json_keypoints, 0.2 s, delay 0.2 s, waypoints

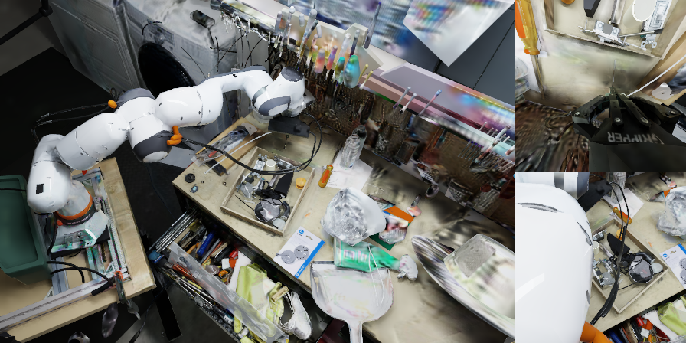R 796 -1 69, 7 11 -99, -79 61 1, 3. Camera 305 -857 1227, 22 53 -82, 92 -39 0
{"arm": {"points": [787.4, -13.7, 188.4, 805.1, -7.6, 69.3, 787.1, 6.2, 69.5]}}

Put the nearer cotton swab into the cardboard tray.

{"arm": {"points": [749.7, -77.2, 192.3, 767.4, -71.1, 73.3, 751.8, -58.5, 73.3]}}
